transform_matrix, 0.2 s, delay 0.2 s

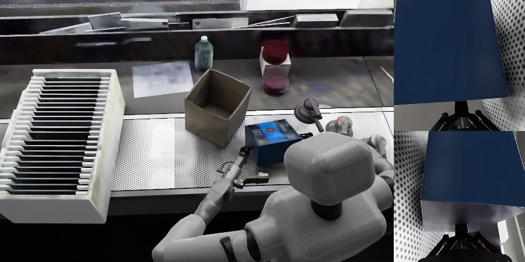R 413 -258 89, 73 67 -16, 21 0 98, 0. L 440 -61 92, 62 -77 -16, -21 4 -98, 0. Camera -171 402 1333, 51 -19 -84, -35 -94 0
right matrix: -0.654 0.210 0.727 0.413 0.744 0.005 0.668 -0.258 0.137 0.978 -0.159 0.089; gripper: 0.000
left matrix: -0.755 -0.213 0.620 0.440 -0.641 0.035 -0.767 -0.061 0.142 -0.976 -0.163 0.092; gripper: 0.000

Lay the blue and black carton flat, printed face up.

right matrix: -0.671 0.206 0.712 0.390 0.726 -0.013 0.688 -0.247 0.151 0.978 -0.141 0.062
left matrix: -0.775 -0.209 0.597 0.409 -0.613 0.015 -0.790 -0.072 0.156 -0.978 -0.140 0.066
